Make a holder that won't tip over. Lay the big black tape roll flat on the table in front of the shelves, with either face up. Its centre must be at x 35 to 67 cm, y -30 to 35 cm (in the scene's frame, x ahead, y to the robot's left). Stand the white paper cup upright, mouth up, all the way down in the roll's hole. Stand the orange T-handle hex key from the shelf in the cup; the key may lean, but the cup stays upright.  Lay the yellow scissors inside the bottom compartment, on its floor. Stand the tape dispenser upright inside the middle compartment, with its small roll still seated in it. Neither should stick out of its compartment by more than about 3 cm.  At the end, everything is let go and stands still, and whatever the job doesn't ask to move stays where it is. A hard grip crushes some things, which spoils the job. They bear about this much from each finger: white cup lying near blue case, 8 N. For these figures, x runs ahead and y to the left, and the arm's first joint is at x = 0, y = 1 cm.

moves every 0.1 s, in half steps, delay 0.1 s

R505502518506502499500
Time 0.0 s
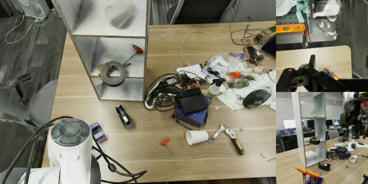C563 R444666250473592473404473504088e485599152

R508506534509504497500
R522512582522508493500
R535520621532512488500
R547526654539516485500
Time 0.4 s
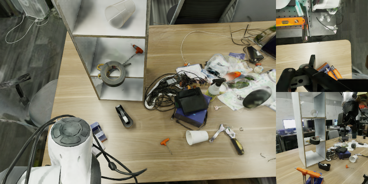C563 R445667259474595482404474505088e484598154

R553530670543518483500
R556530676543516483500
R558532677543516483500
R557532679543516483472
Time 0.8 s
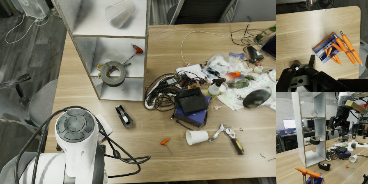C563 R451671285479598508403479510088e481594162

R557532679542516484472
R555530678542516484474
R555530678539516485485
R554528680538516487500
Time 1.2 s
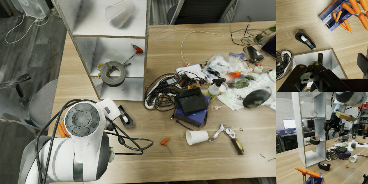C563 R459676312487594532403482514060e477590175

R551526685535518490500
R547526690534518492500
R547526694533518493500
R542526686530516494500
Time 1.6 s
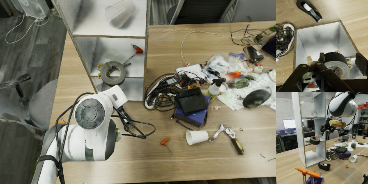C563 R467679337496586551403484518060e476587194

R537524676528516497500
R527518640522512500500
R519512609516510501500
R509502570511506502500
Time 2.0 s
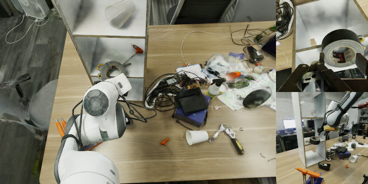C563 R472684357501579561404484522060e479589212

R503494543506504502500
R501490524
R501488517
R501490513
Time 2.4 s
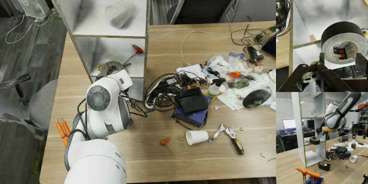C563 R472684361501578562404483523060e480590218

R502492511
R503496509
R504498505
R502500504
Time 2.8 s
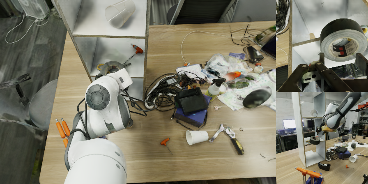C563 R472683362502578563404483524060e480590218

hold
hold
hold
hold
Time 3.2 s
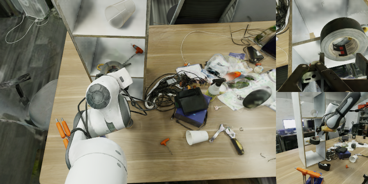C563 R472683363502578563404483524060e481590219

hold
R503506502494500501500
R506512509492498502500
R513528528479496506500
R517540543470492506500
R519552558463490509500
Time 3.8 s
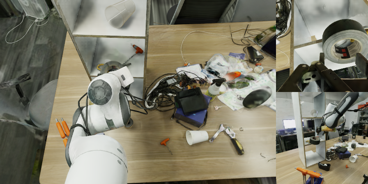C563 R475686364501582557405484526060e482592222

R517558569462488511500
R511564570466488511500
R505566568471488512500
R496566560481490511500
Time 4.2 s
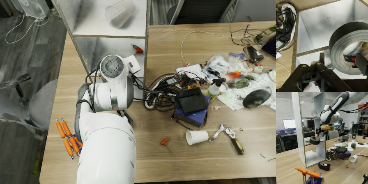C563 R479694372498591541405486527060e485597233

R489564553487490508500
R484558542493492507500
R482552534495492504500
R482538524498492503500
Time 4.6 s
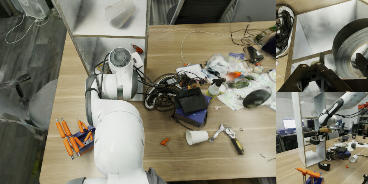C563 R480703378494593536405484527060e488603243

R482526519499492502500
R485514512500492500500
R487506508500492500500
R487504506501494498500
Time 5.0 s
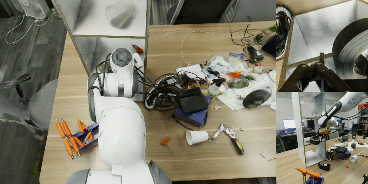C563 R479706380493593536405483526060e489605246

R488502504501494498500
R489504502500494500460
R489504502500494500460
R493504503500494500460
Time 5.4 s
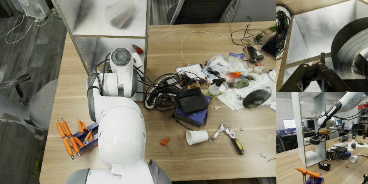C563 R478706380493593536405483525046e489606246

R494504501500496500460
R497502501500498500464
R497500501499500502468
R497502501499500502468
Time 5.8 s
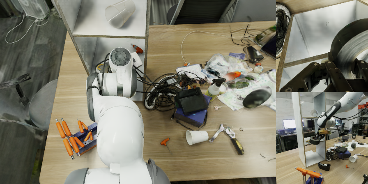C563 R478706381493593536404484523032e488606247

R498502499499500502468
R498502499
hold
hold
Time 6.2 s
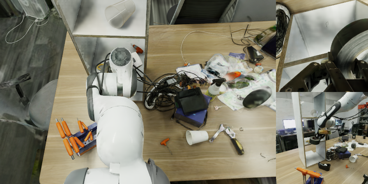C563 R478706381493593536404484523032e488606247

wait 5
R498490496
R498480492
R502464472
R507446454499498497490
R522450409496492495490
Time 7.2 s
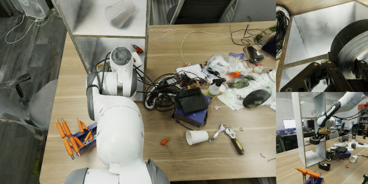C563 R477706380492594534404483523031e488604245

R538458367494490491490
R553480336491488489490
R559498321492488487490
R556526321492488487490
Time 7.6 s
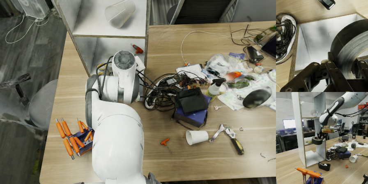C563 R482705365492596529403486518031e487599237

R553546326494488487490
R550566341496490488490
R549578353498490489490
R548588366501490488490
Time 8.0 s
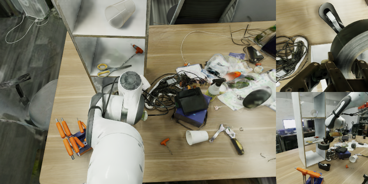C563 R488717343494598521401491512031e487594229

R548592376501492488490
R546596384501492488490
R545602393502492489490
R541612405501490491490
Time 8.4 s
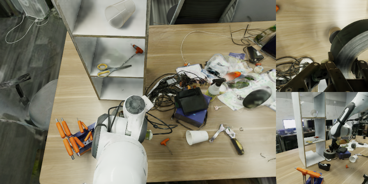C563 R493735325495598517401494508031e488595230

R541620412501490491490
R540626418501490491490
R536628423501490491490
R530624429501490491490
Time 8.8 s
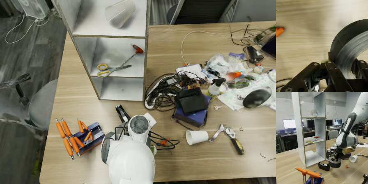C563 R498756312498599513400497505031e492601239

R521620435502490494490
R514602454503490495490
R507588471505492496490
R504564491507494497490
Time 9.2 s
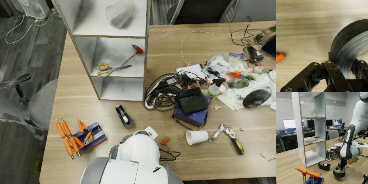C563 R502776301499600510400499503031e496611251

R500546507508494498490
R499526516508494498490
R501512517508496498490
R499500516508496498490
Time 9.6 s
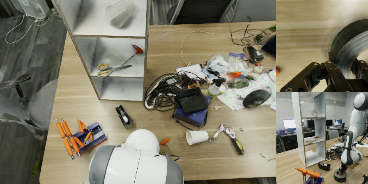C563 R502784300499600509400499502031e497619257

R500492514508496498490
R498490513508496498490
R499490512508496498490
R499490512508496498490
R499490512508496498490
R498490511508496498490
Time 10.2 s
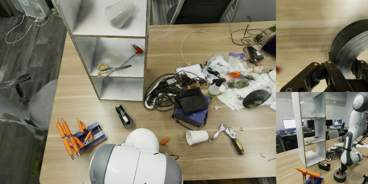C563 R502785301500599510400500501031e497620258

R499490509507498500490
R498492503
R498492499
R498494496
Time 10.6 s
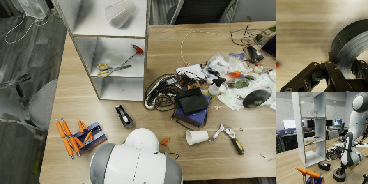C563 R502784303500599514400500498031e497620259

R497494493
R497494493
R497494493
R499494494
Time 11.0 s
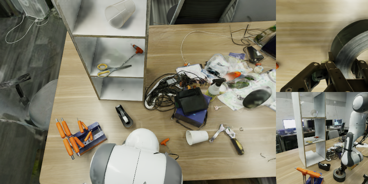C563 R502784303500599514400500500031e497620259

R498494496
R498494496
R498494496
R498494499
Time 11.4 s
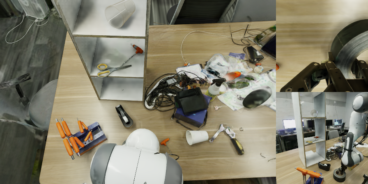C563 R502784302500599514400500500031e497620259

R499494502
R501494503
R501496503
hold
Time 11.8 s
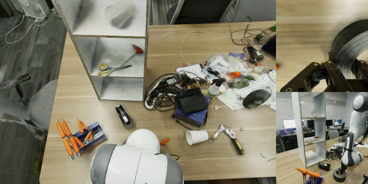C563 R502783302500599514400500500031e497620258

hold
hold
hold
R499502497498500499529
R500500500498500499529
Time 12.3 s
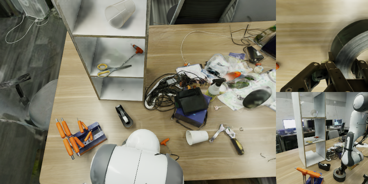C563 R502783302500599514400500500031e497619258

R500500500498500499529
R499502497498500499521
R499504497498500499511
R498506496
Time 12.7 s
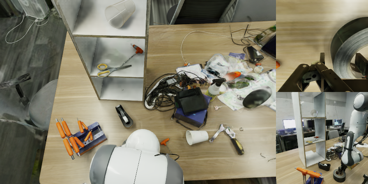C563 R502783303500599514400500500060e497619258

R499506497
R499506497
R501506498
R503506499
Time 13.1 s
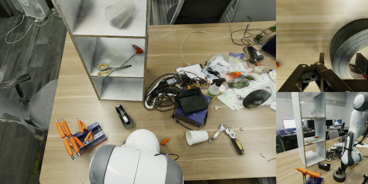C563 R501783302500599513400500500060e497619258

R504504501
R503504502
R502504501
R501504503
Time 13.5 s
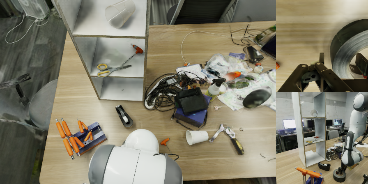C563 R502783302500599513400500500060e497619258

R501504503
R501504503
R501504503
R499502504
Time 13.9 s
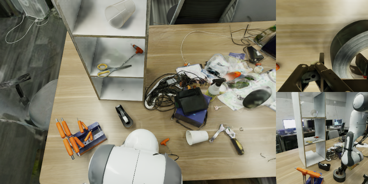C563 R502783302500599513400500500060e496619258

R501502506
R501500506
R501500506
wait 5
R500488500
R499476497
R499442497
R498410496
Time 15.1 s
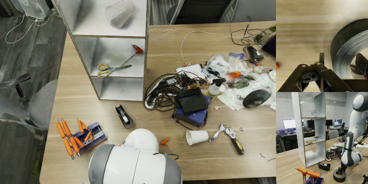C563 R502783303500599514400500500060e496617256

R486376507503504502500
R472354513504508505500
R456340533507516507500
R446338548510522507500
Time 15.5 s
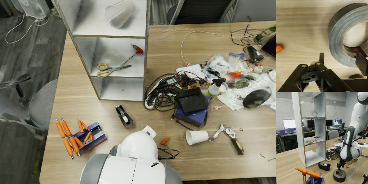C563 R499767310500598518400499503060e493608248

R441340560512526508500
R437344566513526506500
R435352572513528506500
R433356580514528504500
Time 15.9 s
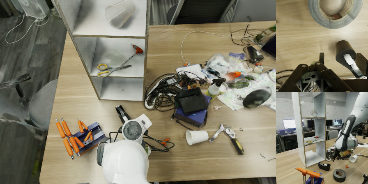C563 R490745323499596527401495514060e487598235

R433362587515530503466
R437366592516530501466
R439372596517530497469
R444376599518532495480
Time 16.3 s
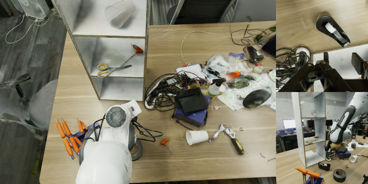C563 R477725339502593538404491527036e480594228

R446382603519534493490
R447386609521536490500
R445392615523536487500
R444398624525538483500
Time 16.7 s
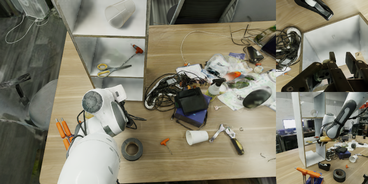C563 R466706355510587548409489540026e475594227

R449412624524536482500
R454424623524534482500
R471448601520528484500
R488464580514522486500
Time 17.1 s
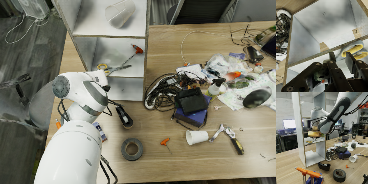C563 R455693371522581555416488552026e470596231

R506482552510516488500
R518490534507510490500
R524496518504508491500
R525496509503506492500
